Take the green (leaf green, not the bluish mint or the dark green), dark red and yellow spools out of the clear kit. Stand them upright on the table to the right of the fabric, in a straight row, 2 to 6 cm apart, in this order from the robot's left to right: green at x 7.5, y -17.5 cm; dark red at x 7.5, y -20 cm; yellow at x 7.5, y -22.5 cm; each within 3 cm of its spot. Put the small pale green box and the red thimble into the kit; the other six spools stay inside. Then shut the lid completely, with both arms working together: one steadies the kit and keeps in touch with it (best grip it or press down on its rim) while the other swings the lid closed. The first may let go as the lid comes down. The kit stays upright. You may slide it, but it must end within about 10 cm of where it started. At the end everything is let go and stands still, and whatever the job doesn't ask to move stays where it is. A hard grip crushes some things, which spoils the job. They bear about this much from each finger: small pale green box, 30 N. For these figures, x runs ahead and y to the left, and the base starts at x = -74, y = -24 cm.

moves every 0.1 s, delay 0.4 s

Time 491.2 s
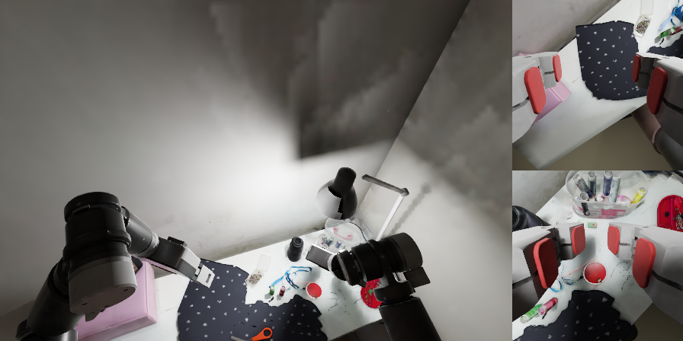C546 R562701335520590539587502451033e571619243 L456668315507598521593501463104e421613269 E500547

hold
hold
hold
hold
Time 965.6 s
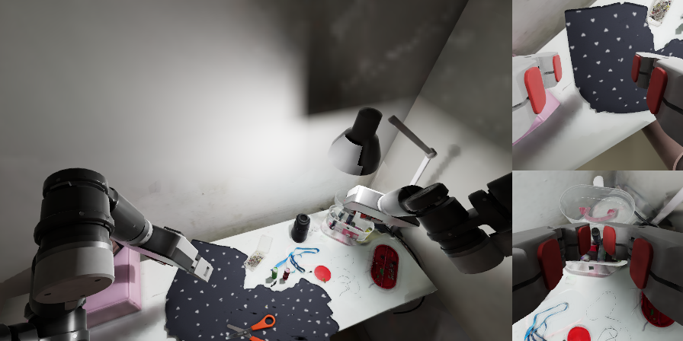C546 R585665361516585551590509457022e612536296 L459658313507598521593501464105e428608272 E500547

hold
hold
hold
hold
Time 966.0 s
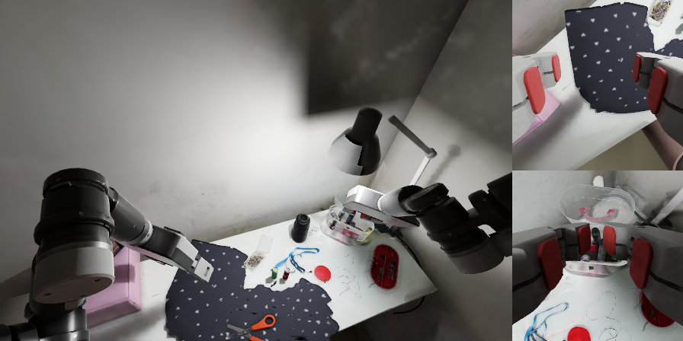C546 R585665361516585551590509457022e612536296 L459658313507598521593501464106e428608272 E500547

hold
hold
hold
hold
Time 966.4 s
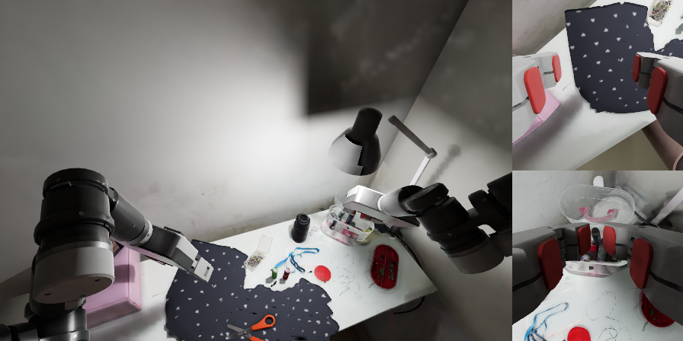C546 R585665361516585551590509457022e612536296 L459658313507598521593501464104e428608272 E500547

hold
hold
hold
hold
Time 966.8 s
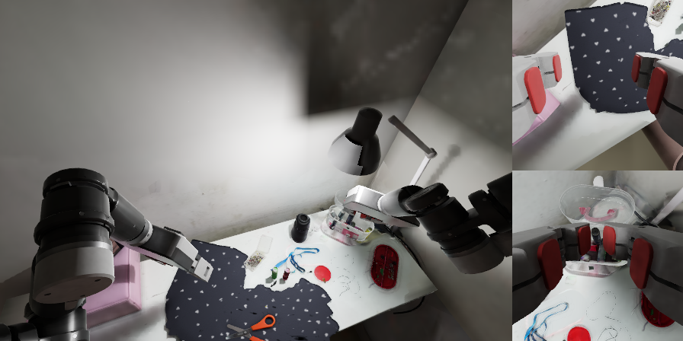C546 R585665361516585551590509457022e612536296 L459658313507598521593501464105e428608272 E500547

hold
hold
hold
hold
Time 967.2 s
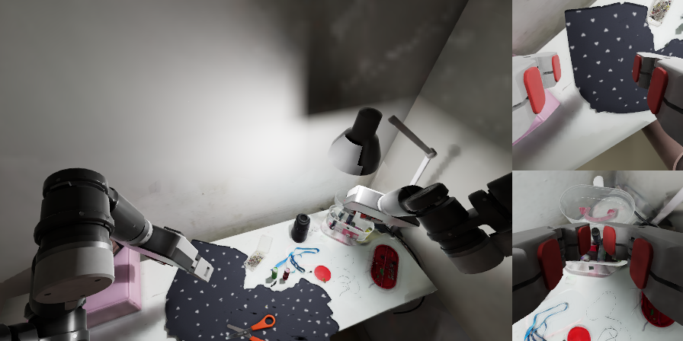C546 R585665361516585551590509457022e612536296 L459658313507598521593501464106e428608272 E500547

hold
hold
hold
hold
